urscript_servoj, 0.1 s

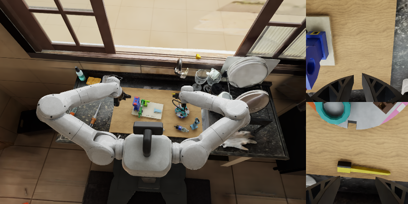R joints 29 -40 -50 -111 -39 -17 43, 486 -215 87, 47 -1 -88, -5 100 -4, 44. L joints 123 40 -120 -122 17 -32 -44, 395 207 160, 28 -5 -96, 11 99 -2, 20. Camera -178 -25 1209, 47 2 -88, 6 -100 1
servoj([0.5040, -0.7019, -0.8787, -1.9403, -0.6805, -0.2894, 0.7583]) # right
rq_move(131) # right
servoj([2.1511, 0.6962, -2.0902, -2.1333, 0.3035, -0.5504, -0.7762]) # left
rq_move(197) # left

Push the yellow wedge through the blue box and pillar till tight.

servoj([0.4903, -0.6907, -0.8814, -1.9393, -0.6625, -0.2402, 0.7845]) # right
rq_move(136) # right
rq_move(199) # left
